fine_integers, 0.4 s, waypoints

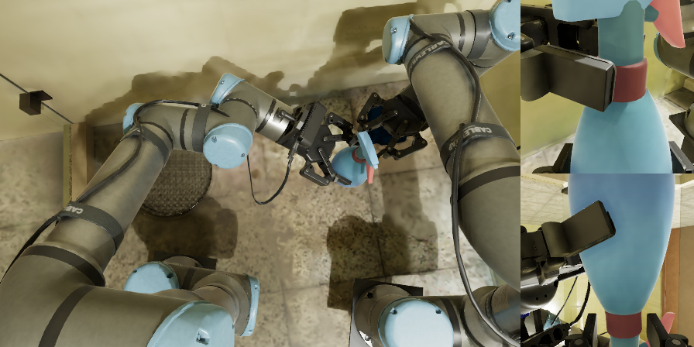R 310 -122 474, -74 67 -11, -67 -74 -1, 46. L 305 -122 391, -27 -89 -37, -96 29 1, 77. Camera 78 -6 1171, 23 10 -97, 13 -99 -7
30970,-12162,47423,-19061,7240,16979,4580,30460,-12164,39148,12204,-16445,8168,7696

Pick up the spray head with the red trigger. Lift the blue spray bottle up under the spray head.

34175,-15060,49005,-20449,6162,16096,4587,30437,-12154,39131,12180,-16441,8163,3753
